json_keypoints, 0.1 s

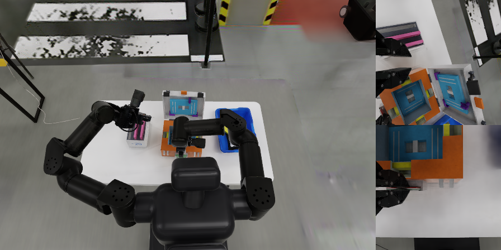R 364 30 98, 0 1 -100, -100 7 0, 4. L 500 214 309, 51 -22 -83, -41 -91 -1, 22. Camera -129 30 1339, 49 -3 -87, -3 -100 2
{"right": {"points": [363.7, 28.9, 217.8, 375.6, 29.3, 97.8, 351.9, 30.9, 97.8]}, "left": {"points": [438.8, 239.9, 408.7, 491.3, 194.5, 308.5, 508.5, 233.3, 309.0]}}

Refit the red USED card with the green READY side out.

{"right": {"points": [363.9, 29.0, 217.8, 373.8, 29.4, 97.8, 353.8, 30.8, 97.8]}, "left": {"points": [439.1, 239.8, 408.8, 491.6, 194.4, 308.6, 508.8, 233.3, 309.0]}}
